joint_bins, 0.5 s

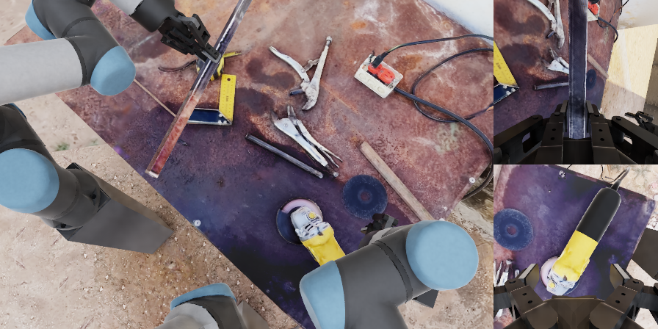R joints -204 -114 130 -105 -87 49, 334 -277 200, 0 5 -100, -96 -30 -1, 85. L joints -189 -100 132 -151 -133 -38, 422 191 263, 24 -73 -64, 20 -61 77, 19. Camera 175 -143 909, 20 18 -96, 68 -73 0

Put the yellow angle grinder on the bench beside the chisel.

127 134 159 92 136 208 255 128 128 128 128 128 128 1
